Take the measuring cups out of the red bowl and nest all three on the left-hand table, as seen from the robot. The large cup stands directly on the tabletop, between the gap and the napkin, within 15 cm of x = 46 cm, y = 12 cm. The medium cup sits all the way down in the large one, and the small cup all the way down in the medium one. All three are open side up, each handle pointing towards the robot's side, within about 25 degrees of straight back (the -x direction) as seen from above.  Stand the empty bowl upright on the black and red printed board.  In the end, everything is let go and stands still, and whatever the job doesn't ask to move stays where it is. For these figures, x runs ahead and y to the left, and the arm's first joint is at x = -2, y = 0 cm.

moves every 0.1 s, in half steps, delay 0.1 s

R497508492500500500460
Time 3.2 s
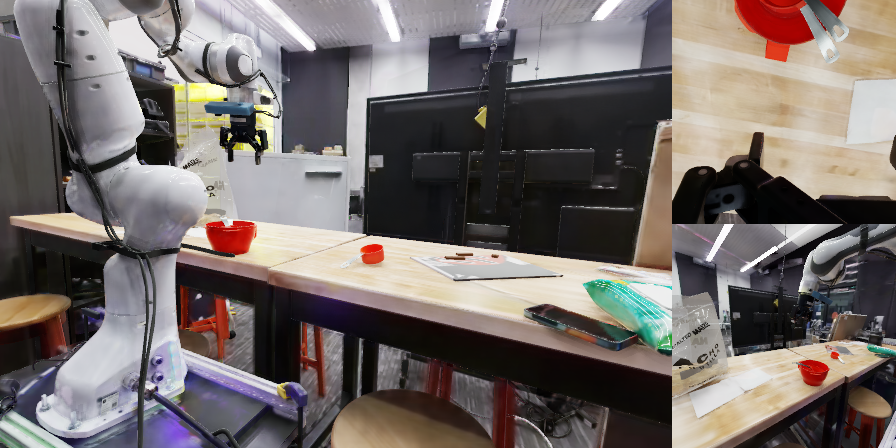C508 R435494523497598518405492529089e413429393

R492518485497500501460
R483542464497498501460
R473560443496498503460
R460582421496496503464
R451594403495496504474
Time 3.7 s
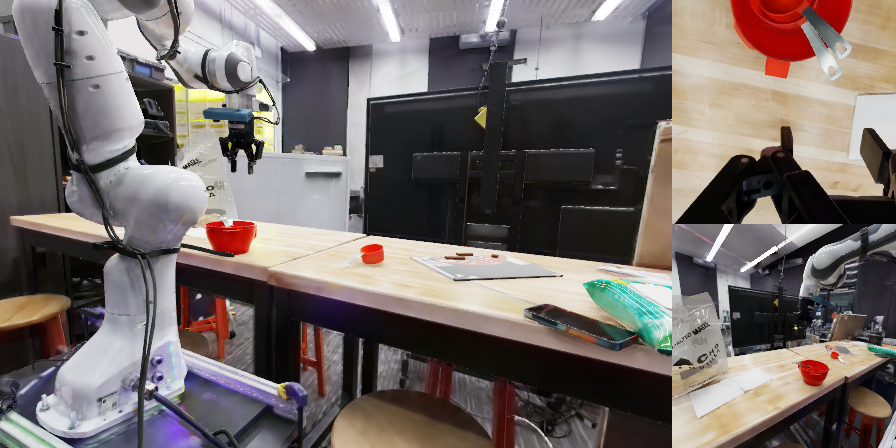C508 R433502518496599514405492529043e412430390

R450592400496494503485
R456586403499496502500
R465564423502496501500
R475546440
R485522463
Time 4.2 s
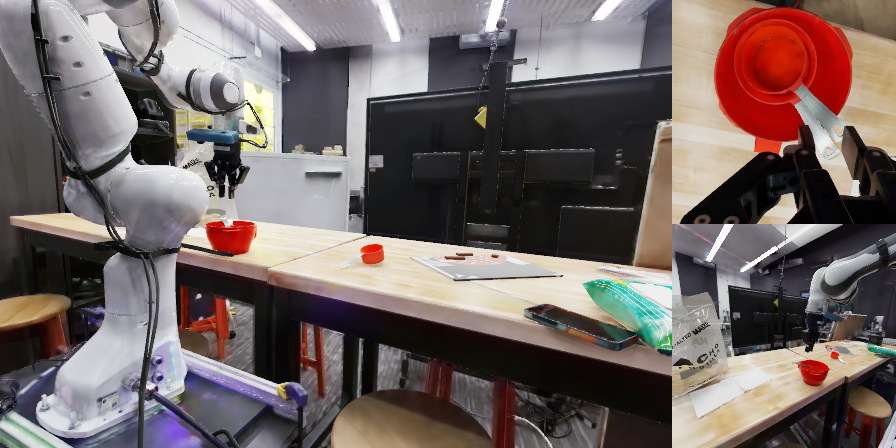C508 R426518504494599508404492527027e410432382

R490508479
R494498490
R494496495
R493496496
R493496496
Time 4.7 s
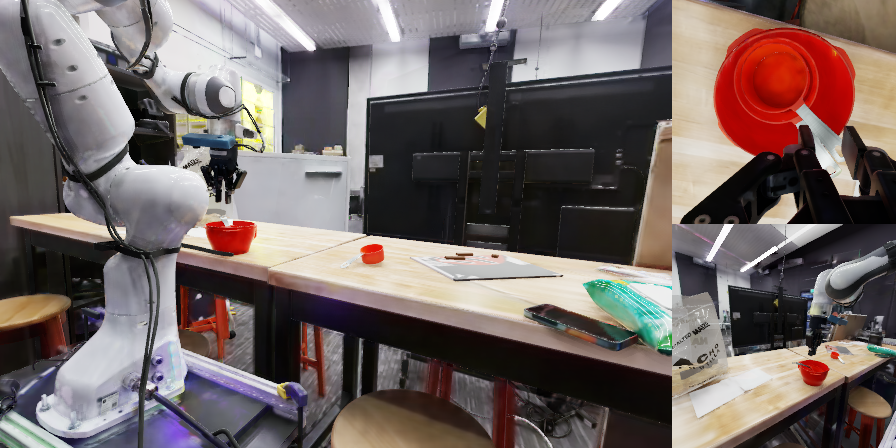C508 R425519502494599509404492527027e409433378

R496496495
R496496495
R497498496
hold
hold
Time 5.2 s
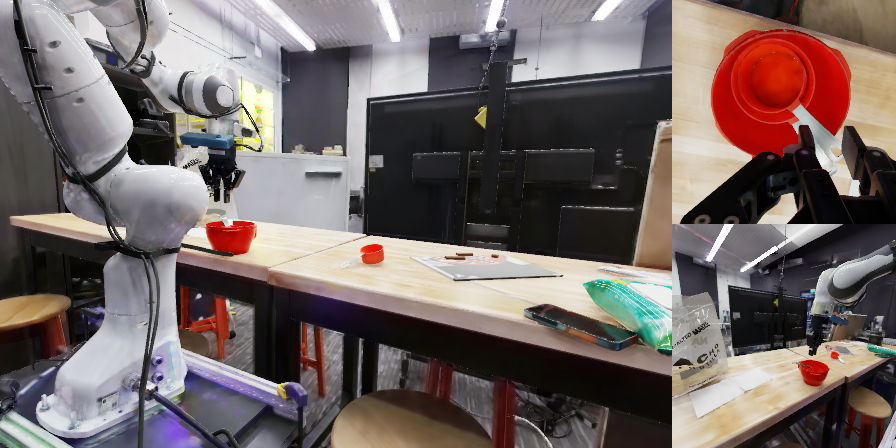C508 R424519501494599511404491526027e408434376

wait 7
R501514498495500502500
R499526493492502503500
R498554483489502503500
R497576476487504504500
R497588476487504504500
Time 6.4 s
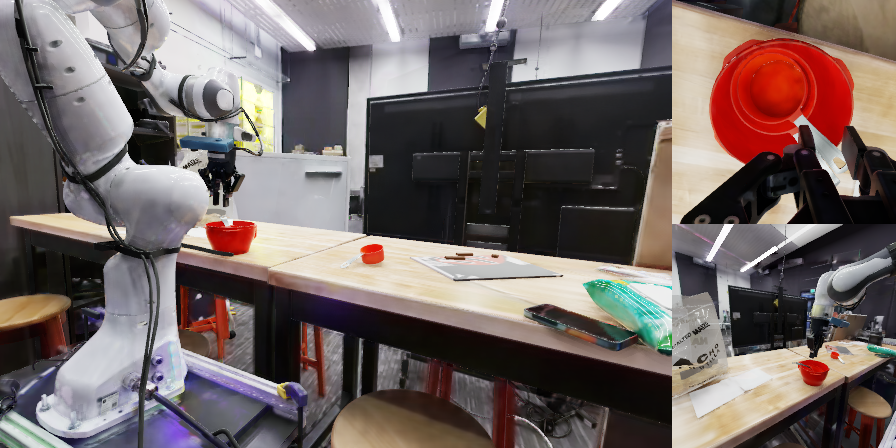C508 R424523499493599508404491527027e409434377

R495592479487504504500
R495580488492502503500
R496566495
R496552500
R495542502
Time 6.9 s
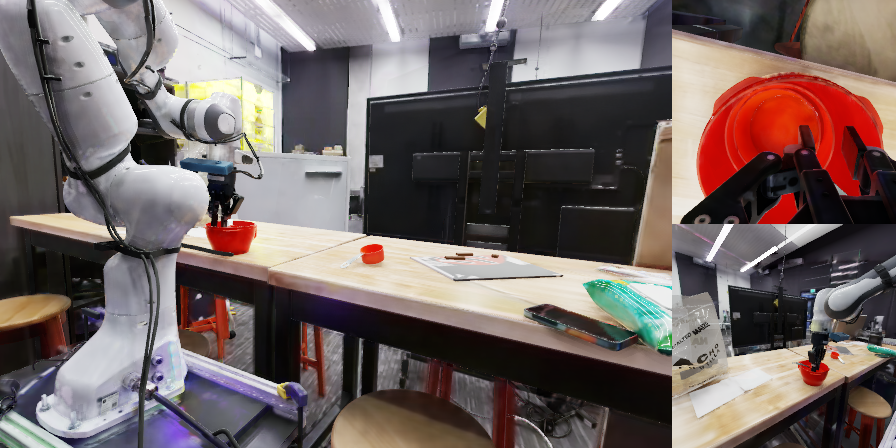C508 R424539496491600503405491529027e410432383

R495532502
R496524503
R496514503
R496508503
R497504501
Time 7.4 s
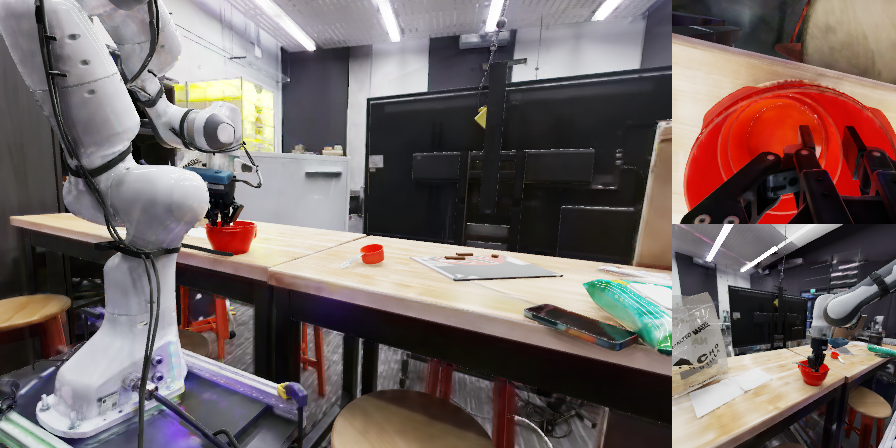C508 R423543496491600503405491529027e411431385

R497504501
hold
hold
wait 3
R500498500500500500472
R500498500500500500472
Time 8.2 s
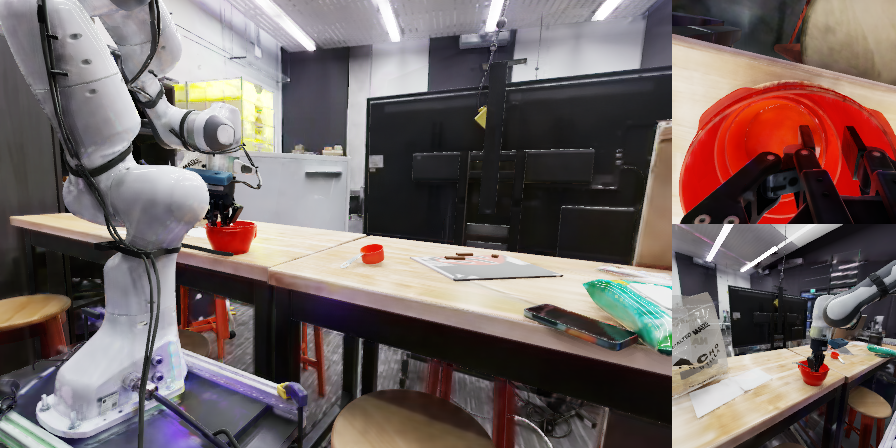C508 R423543496491600502405491529026e411431385

R500498500500500500476
R500498500500500500487
R501488498498500499490
R501478498498500499490
R501450498498500499490
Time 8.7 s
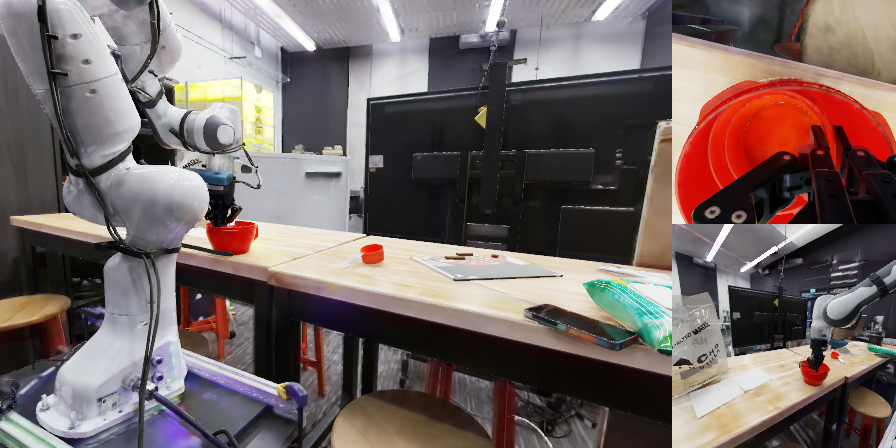C508 R423543496491600503405491529010e411431385

R501420498
R503386499
R506364497
R526366498497488496490
R543376500496474495490
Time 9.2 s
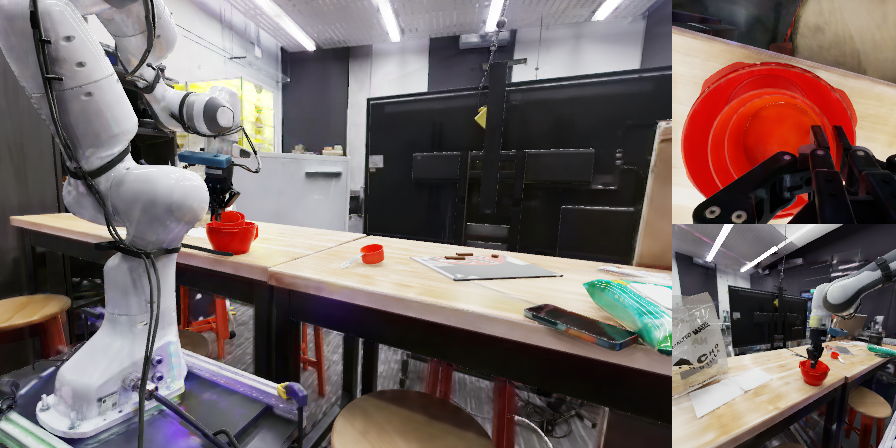C508 R421530498490599502404489527010e410432382

R577408508490440493490
R603434519487414491490
R627464534484386487490
R638482547481370485490
R642494556481360481490
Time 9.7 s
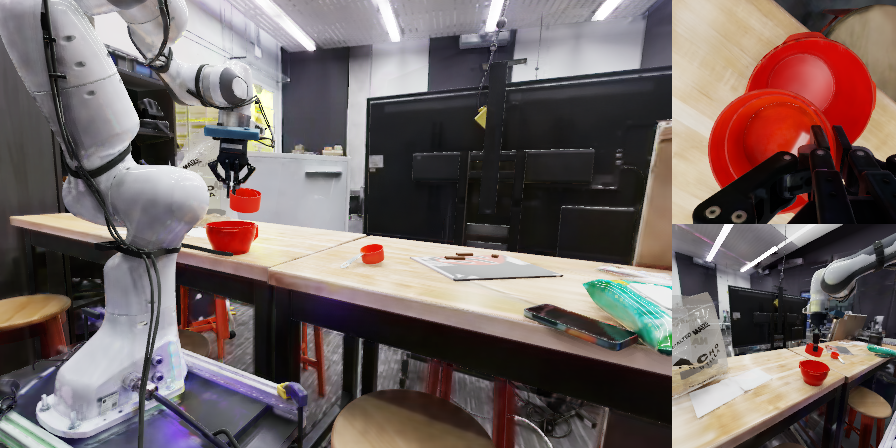C508 R436516501497600496404496472010e414431386

R643496558482356477490
R643496558488354476490
R643496558492354476490
R636516555499364477490
R628536548502372479490
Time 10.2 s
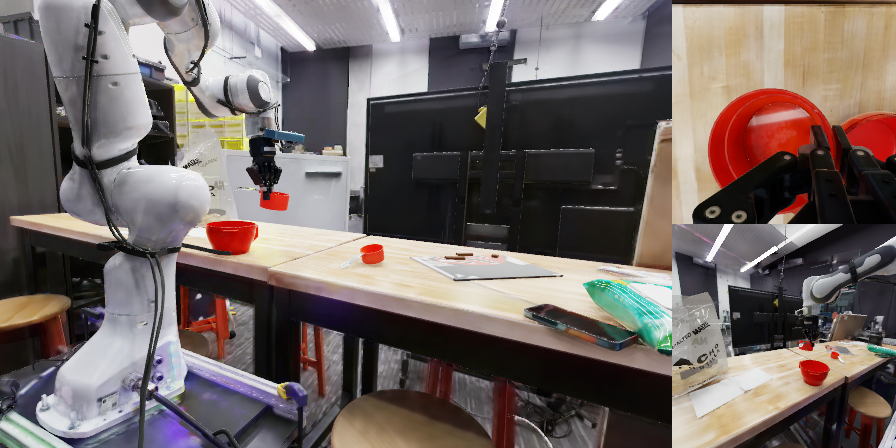C508 R458517510514599495457502410010e420429398

R612576540505388482490
R596608532506400485491
R577624522505420487491
R561626516504434488491
R544602511502454492491
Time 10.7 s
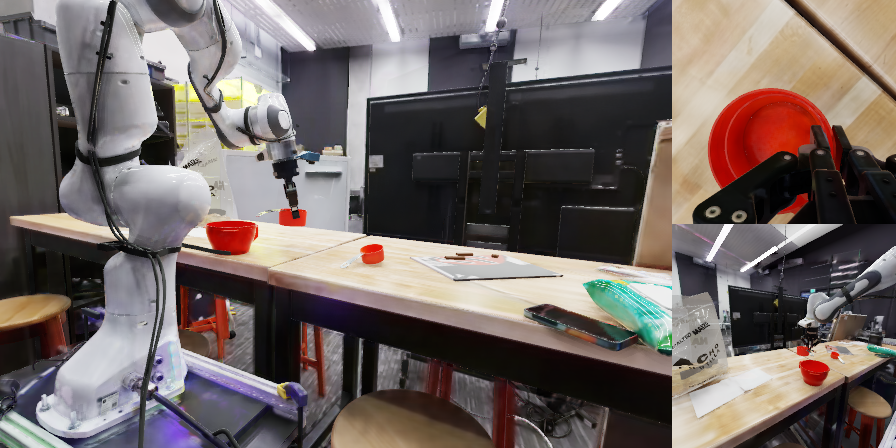C508 R477536517520597513526507404010e425429406

R529580508501470494491
R520546506501484494491
R513524505502490496491
R512506504502494496491
R512498499
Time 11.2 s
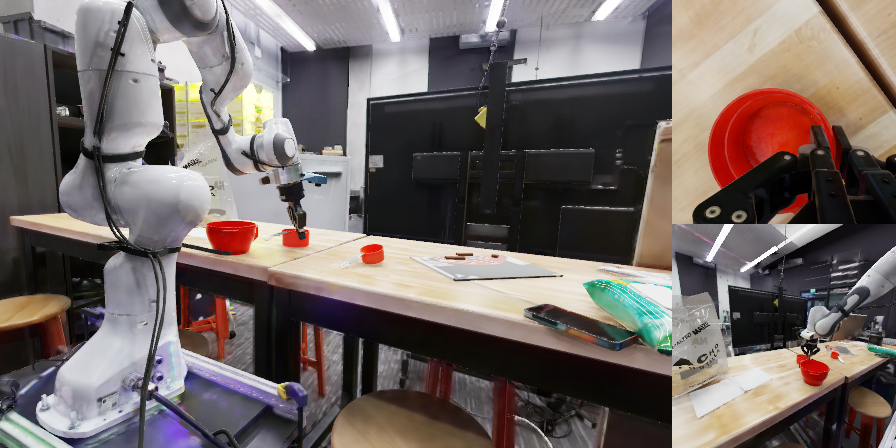C508 R480548518520597515539507408010e427429413

R512496499
R510496498
R510496498
R511496497
R511496497
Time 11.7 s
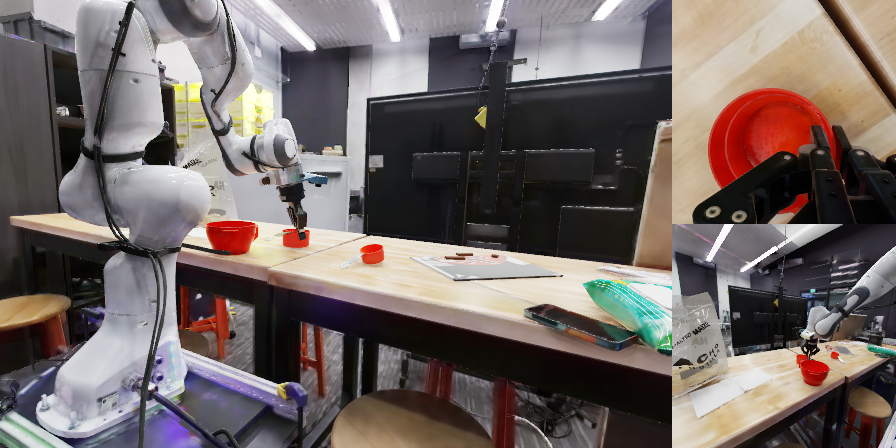C508 R480548519520597516539507408010e427429413

R506496497
R503496499
hold
hold
hold
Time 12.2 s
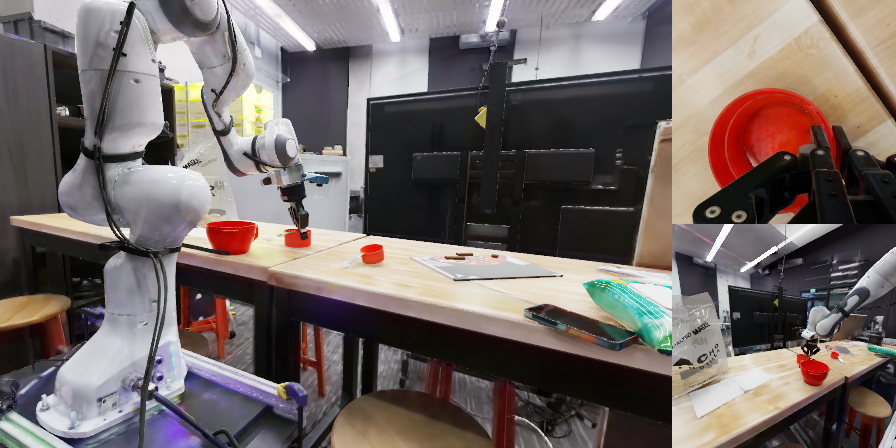C508 R481547519521596516540507409010e428429413

hold
hold
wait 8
R499502497500502500529
R499502497500502500529
R497492496500502500527
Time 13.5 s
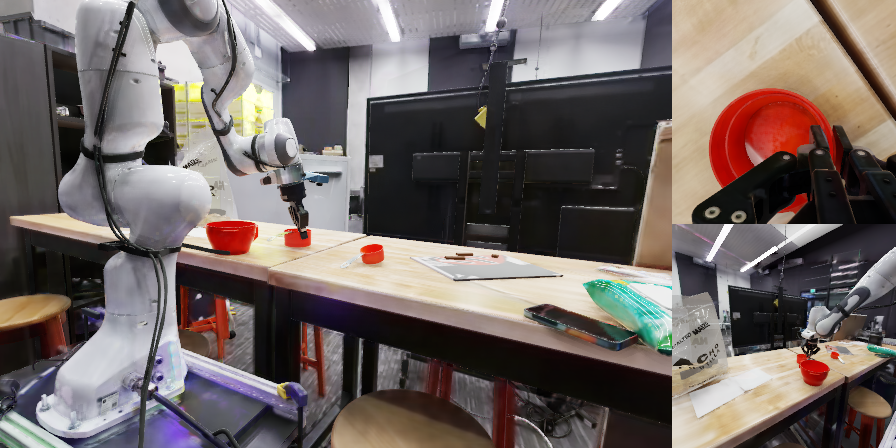C508 R481547519521596517540507408021e427429412

R495482493500500500517
R490458488499504502507
R488438480497506501500
R494426468495528506500
R502420458493546510500
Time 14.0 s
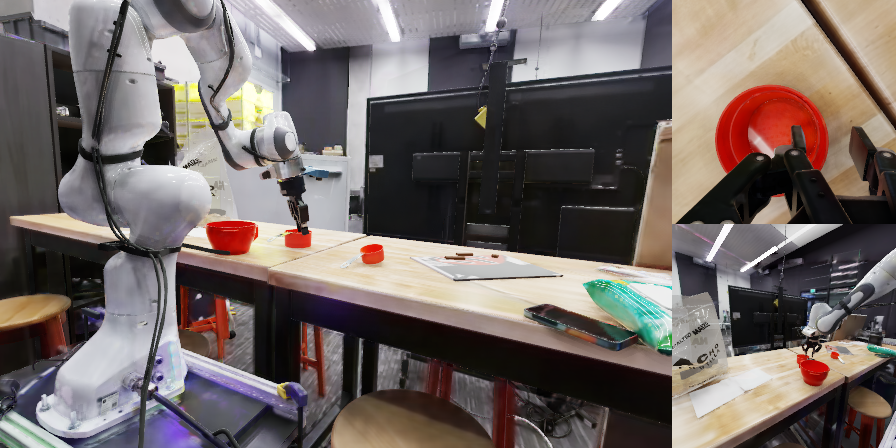C508 R480540516521596516535508407038e427429408

R524436445493580517500
R545454435494606524500
R559472429498626530500
R566484429501638532500
R570488430508644533500
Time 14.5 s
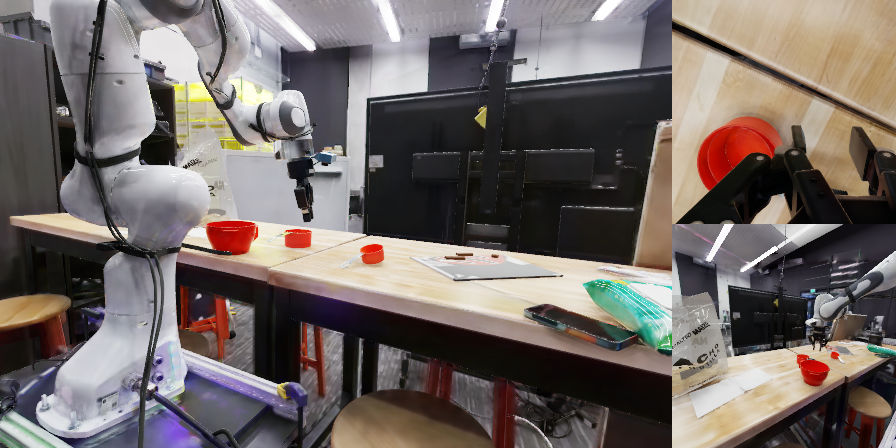C508 R488531502513599503471507405038e425429400

R572492431513646531500
R573492432518646530500
R572490431525646526500
R569486432530646520500
R567486431533646515500
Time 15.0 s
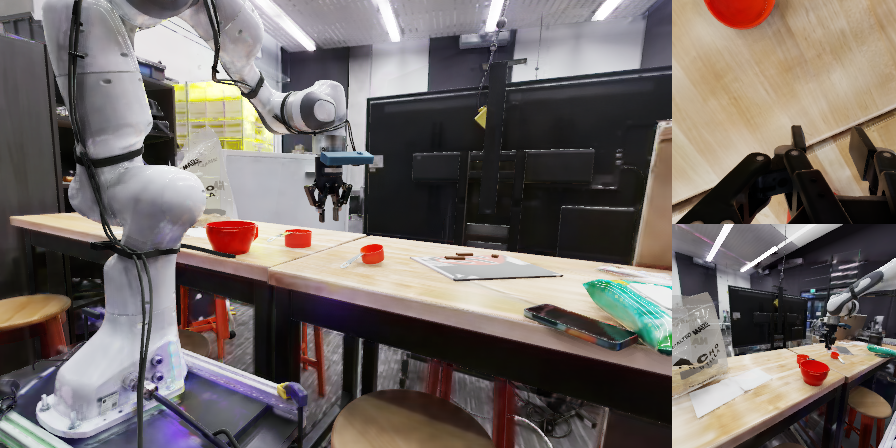C508 R504529487502600509405504469038e424429397

R565488430536648505500
R565488428538648500500
R557490433535636493500
R550490438530624491500
R536492453521594490500
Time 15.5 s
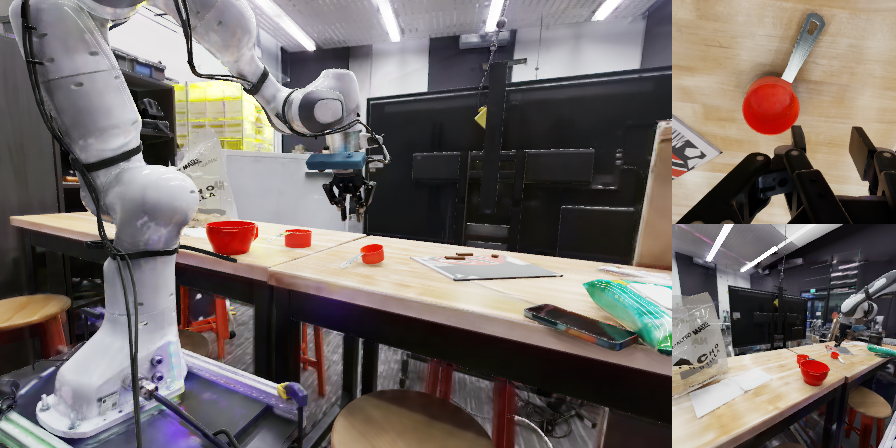C508 R518527473517596523418501557038e418430390

R527496465514568491500
R516500481507540495500
R510502489503522495500
R507502495499510497500
R506502497499506497500
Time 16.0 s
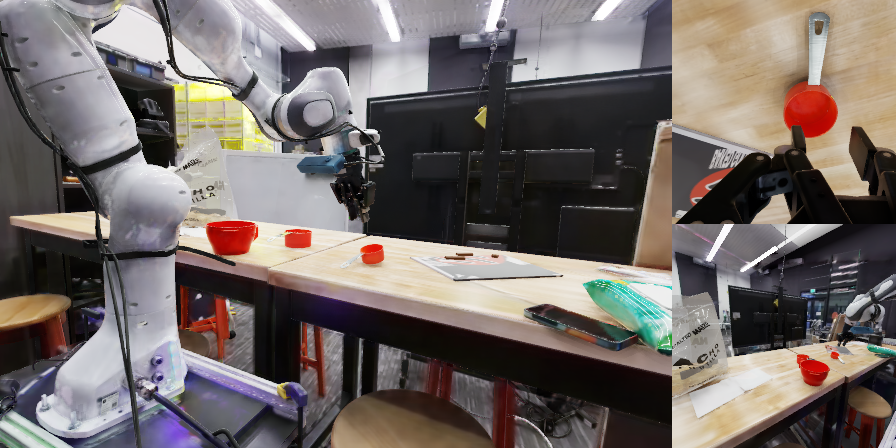C508 R521526469526594523437499578038e412430389

R506502497
R506502497
R505502498
R504502500
R504502502
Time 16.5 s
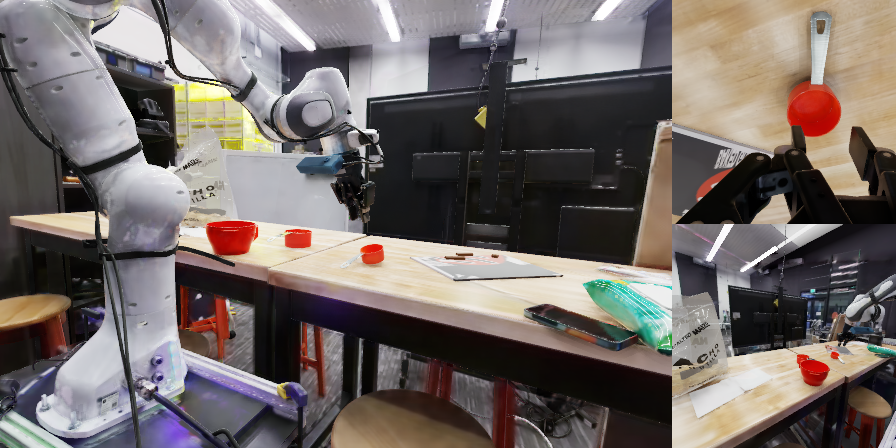C508 R521526469528594522439499579038e411430389

R504502502
R504502502
R502502501
R502502501
R502502501
R502502501
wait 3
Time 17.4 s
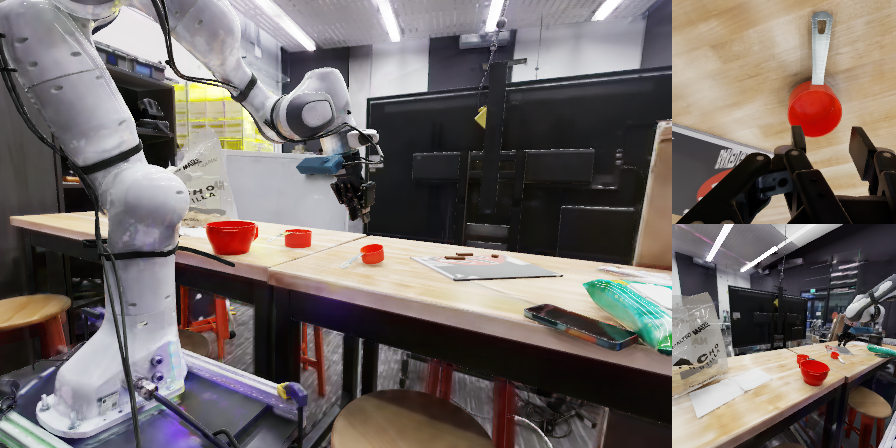C508 R521526469528594522439500579038e412430390

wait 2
R498512499
R495526497
R486562493
R477592488
R477612488
R480618487
R490598493
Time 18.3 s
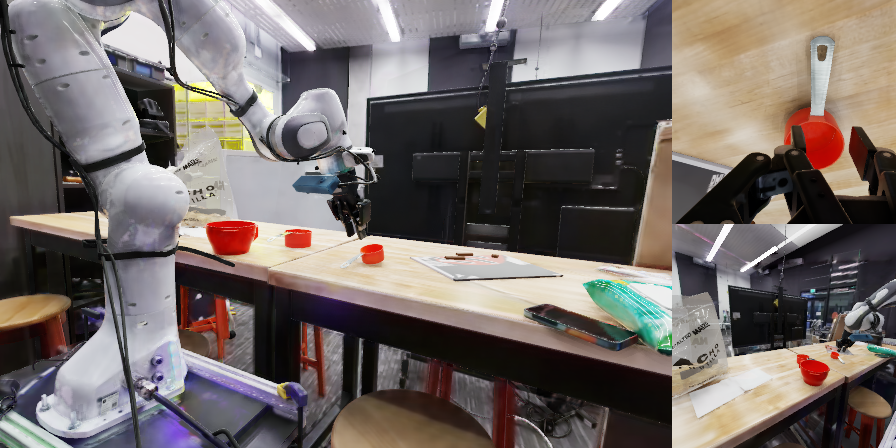C508 R518541468528593522438500579038e415429394

R499576497
R504548502
R504530505
R502514505
R500506504
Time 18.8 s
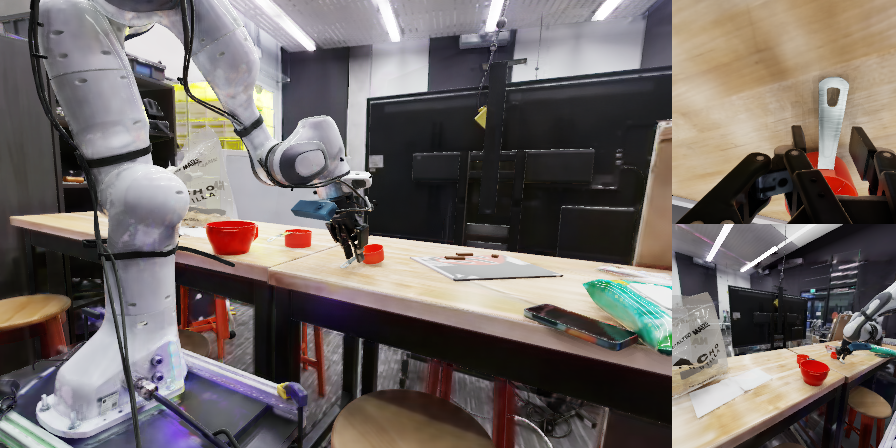C508 R519551468529594520439501579038e421428399

R498500504
R498500504
R498498504
R497500505
R498498504
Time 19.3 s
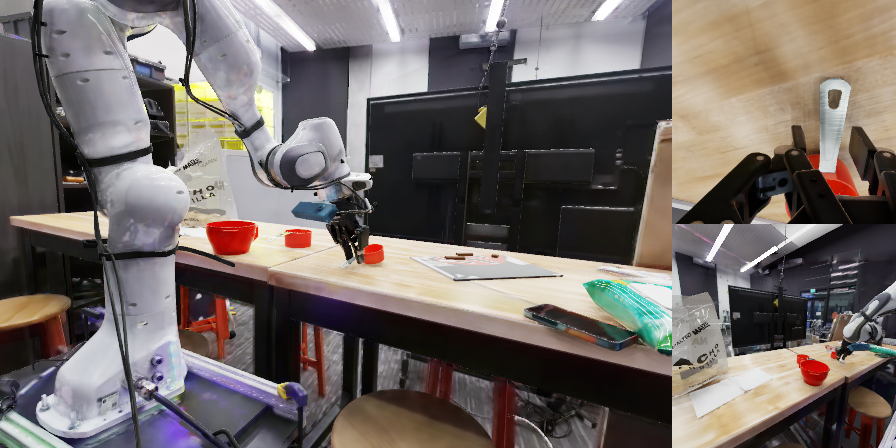C508 R519552468528594521439501579038e422428400

hold
hold
hold
hold
R500498500500500500462
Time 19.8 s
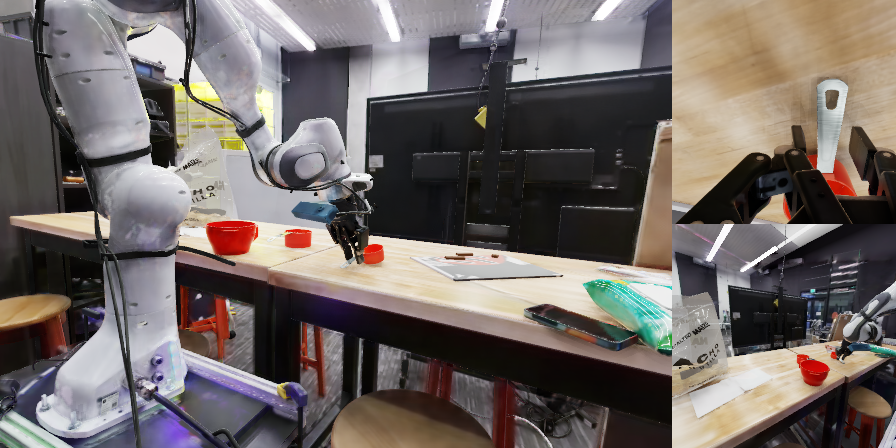C508 R519552468528594522439500579038e423429399

R500498500500500500462
R500498500500502500466
R500498500500502500476
R499488502500500500485
R499478502500500500485
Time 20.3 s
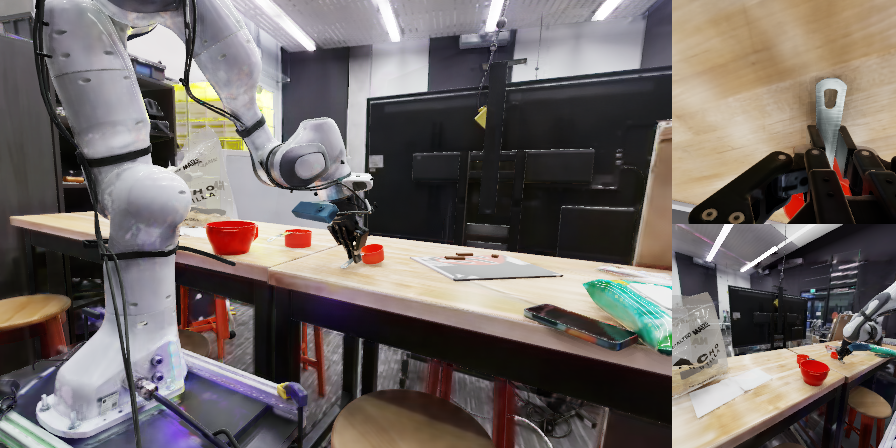C508 R519551468528594522439500579015e422429399

R486458513496496503485
R470440523495492506490
R442428551489484512490
R418422570485478517490
R396426592478470520490
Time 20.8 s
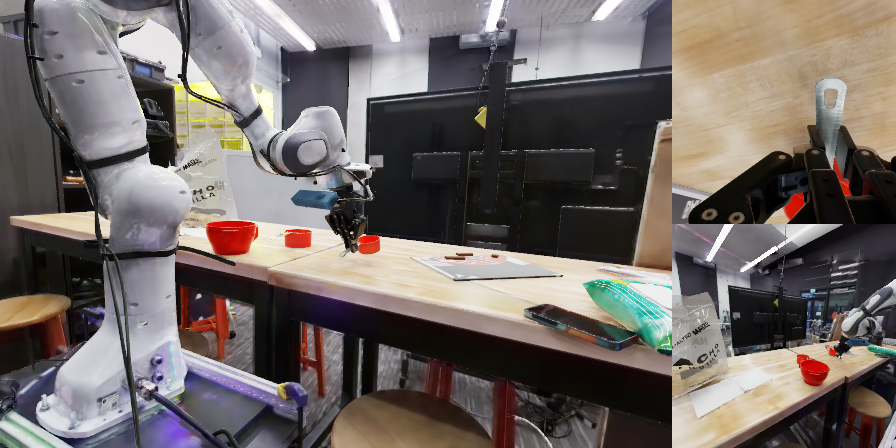C508 R514543475522595520433500574015e419429397

R384434607476466521490
R379442615473466522490
R380448618470466523490
R385452618467466521490
R390458621465464520490
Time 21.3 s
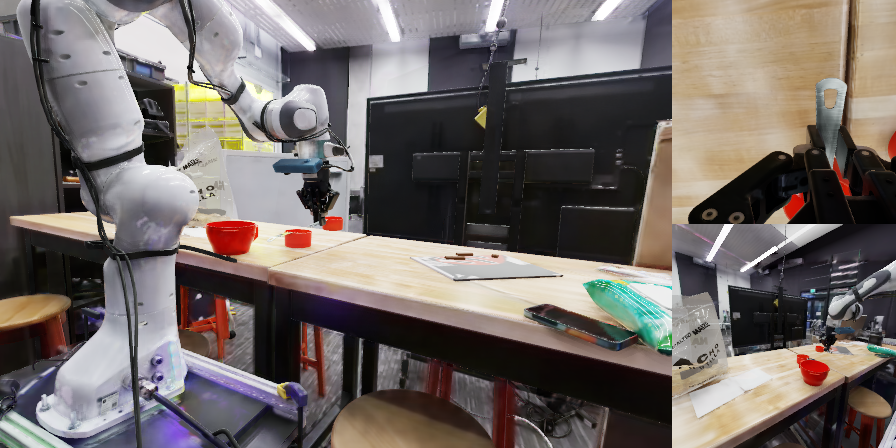C508 R490530496506599510416499555015e418429399

R404466615464468517490
R414472609466470514490
R440482586472478510490
R460490565478484509490
R485498537484494505490
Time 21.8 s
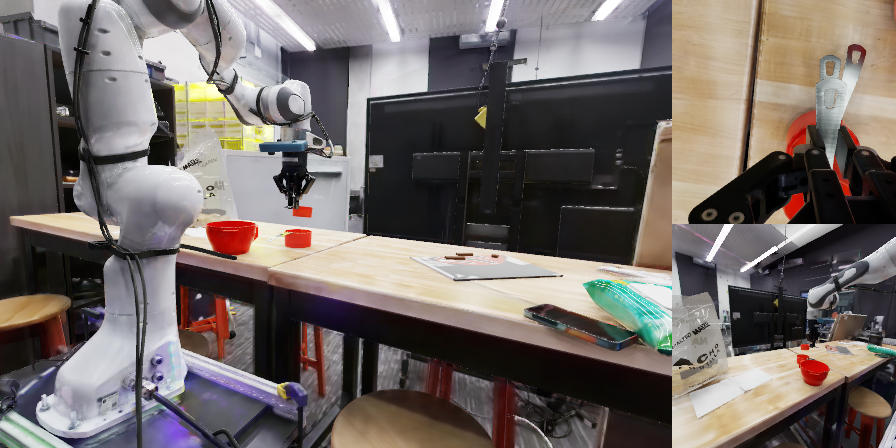C508 R472523514498600494407500537015e423429410

R498502517489498503490
R503502506492500503490
R504502500493502501490
R503502499495502502490
R503504499
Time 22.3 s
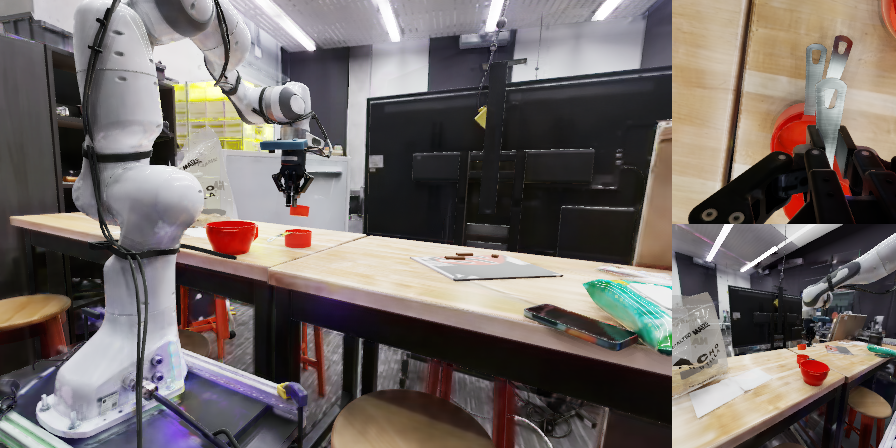C508 R472523516497600491407500536015e425429415

R503506499
R503506499
R503504499
hold
hold
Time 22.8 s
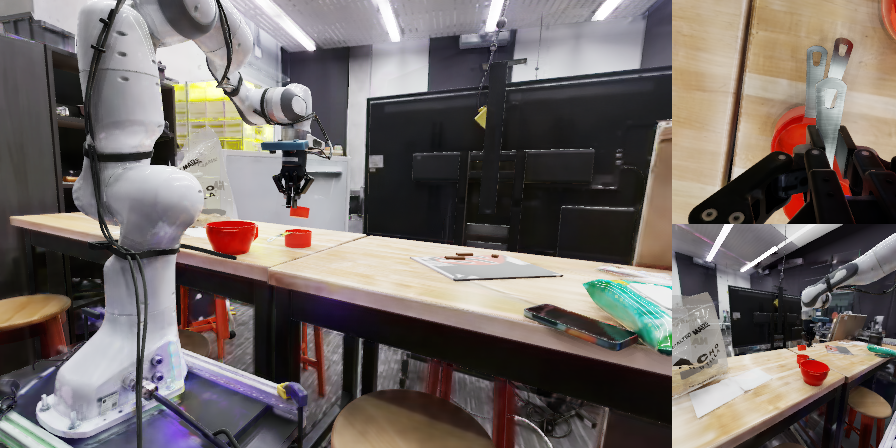C508 R472524516496599489407500536015e425430417

hold
hold
hold
hold
hold
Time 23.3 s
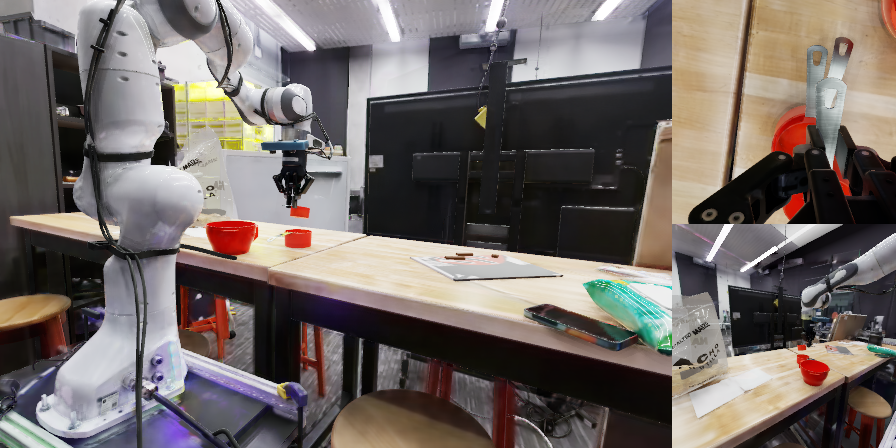C508 R472524516496599489407500536015e425430417

hold
R500504496
R501508494
R503520490
R504530488503500499490
R503542486
R504548488
R503548490
R501546494
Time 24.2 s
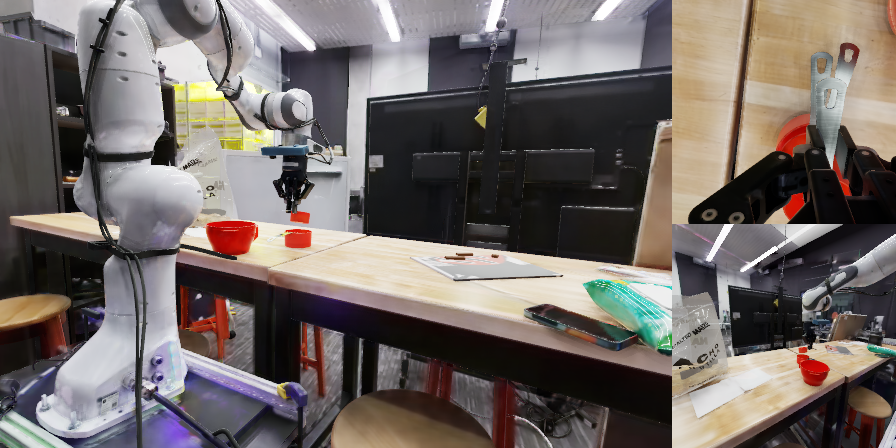C508 R472529514495599488407500537015e425430417

R500544496
R502544496
R502546496
R502546496
R503544499
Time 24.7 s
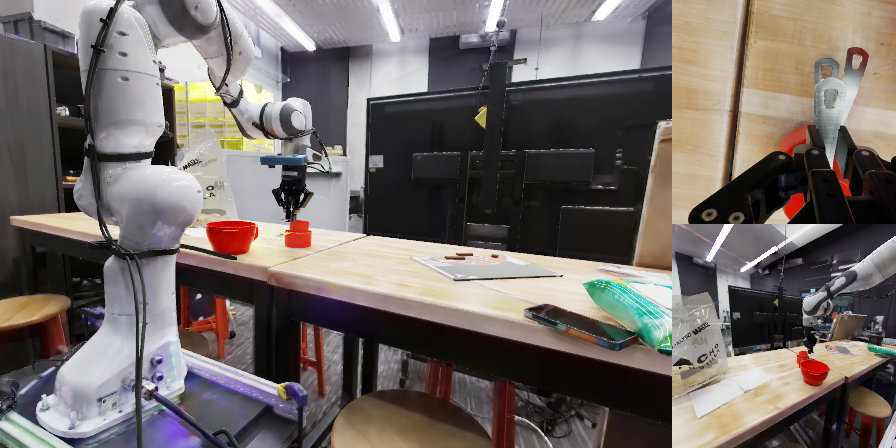C508 R472535513495599489407500537015e426430418

R504540500
R504532500
R505526503
R505520503
R504514502
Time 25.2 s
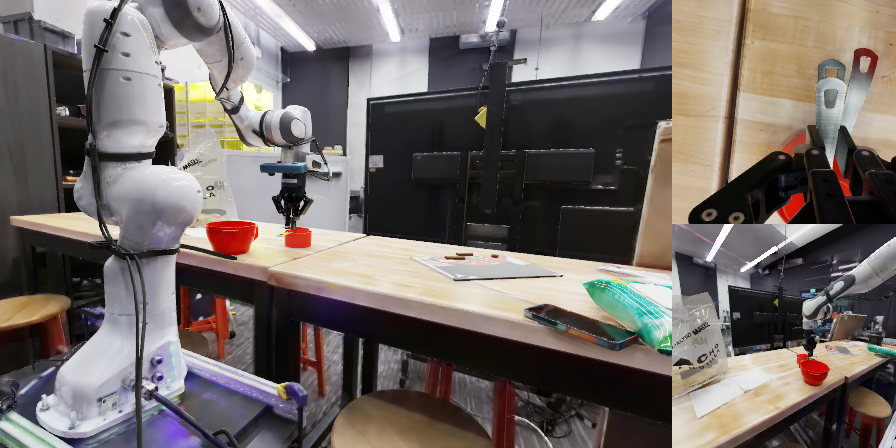C508 R472539513495599489407500537015e426430419

R504512502
R504510502
R504510502
R504510502
R503510499
R503506499
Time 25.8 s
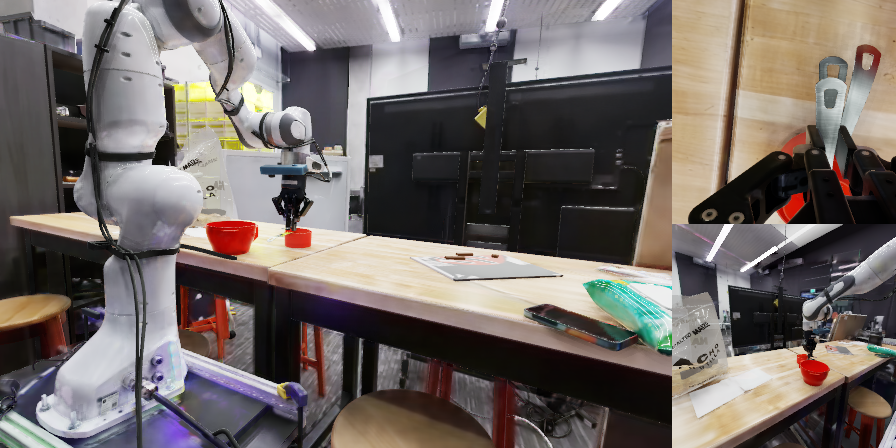C508 R472540513496599490407500537016e426430419

R504502497
hold
hold
hold
hold
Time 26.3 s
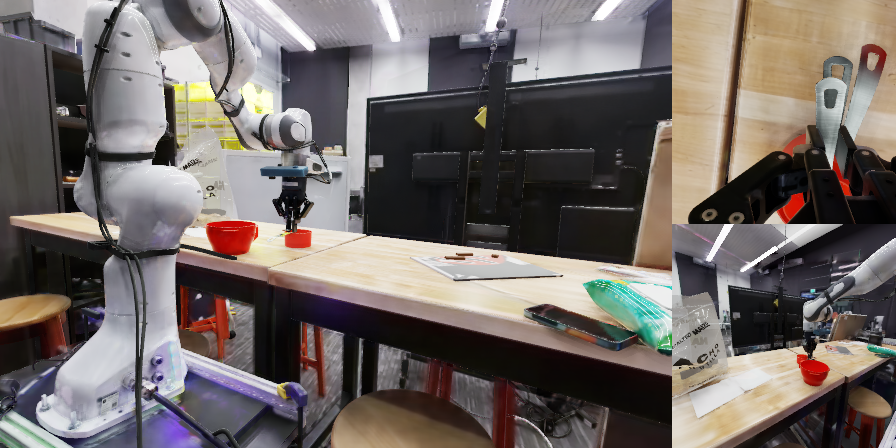C508 R473541513496599490407500537016e427430419

hold
hold
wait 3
R497498501500500500540
R497496501500500500540
R497488501500500500539
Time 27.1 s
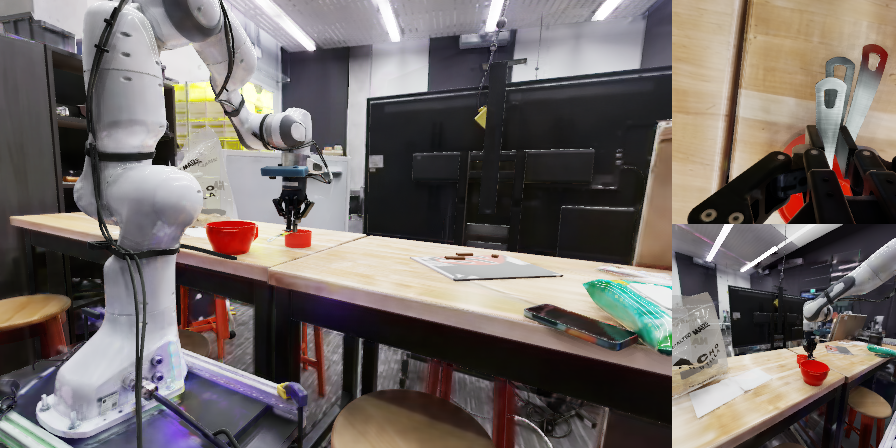C508 R473541513496599490407500537027e426430418

R498482499500500500529
R483464498500502500519
R470450498500504500509
R437436496503508499500
R409430498504512497500
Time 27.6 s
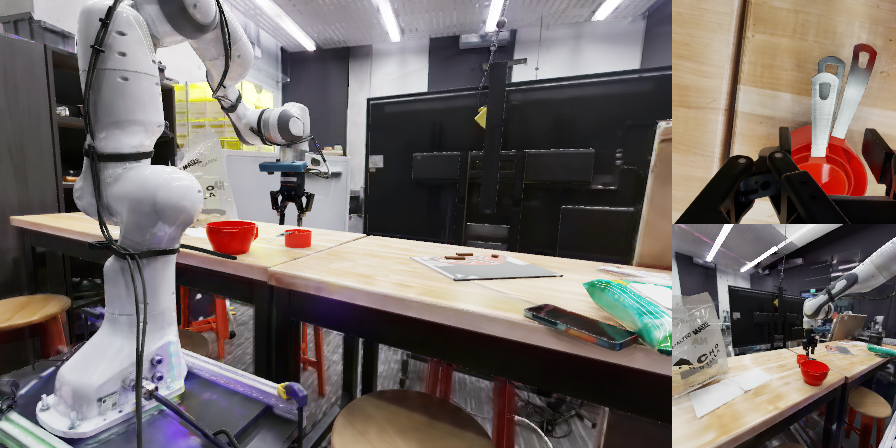C508 R470535514497600492407500536056e424429415

R377432497505516498500
R358438492508520497500
R361448486508520497500
R371456483506520497500
R404468482503518499500
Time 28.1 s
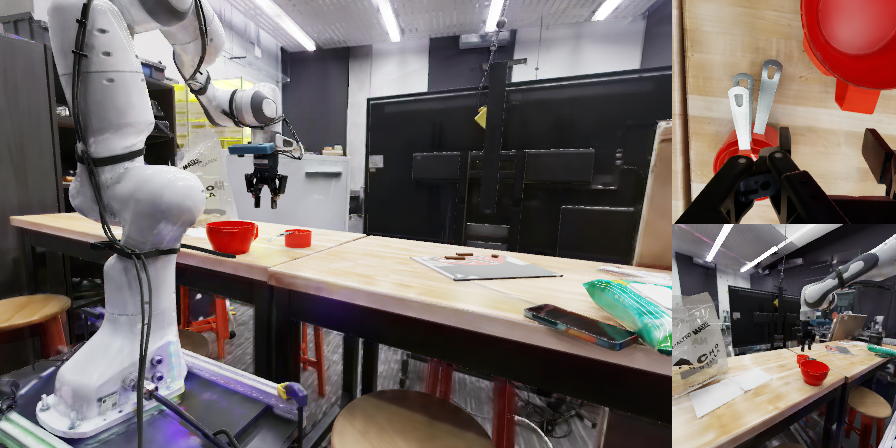C508 R448523515500600499410500544056e417428404

R430480484502514501500
R460492486499512502500
R479500489497508501500
R487504491496508503500
R488504494496506503500
